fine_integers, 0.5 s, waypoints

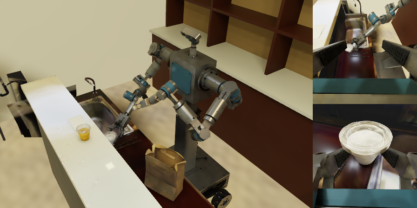R 591 -134 31, 79 27 -55, 33 -94 1, 73. L 430 28 356, -5 -74 -67, -100 8 0, 92. Base. Camera 1169 1315 1393, -46 -68 -56, -83 56 0
59140,-13406,3091,-26007,-4502,-14000,7310,42959,2775,35620,16483,-17803,7407,9244,0,0,0

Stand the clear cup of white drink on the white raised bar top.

59243,-13298,3216,-25990,-4484,-13874,6141,42985,2821,35611,16487,-17813,7413,9244,-1,0,-7
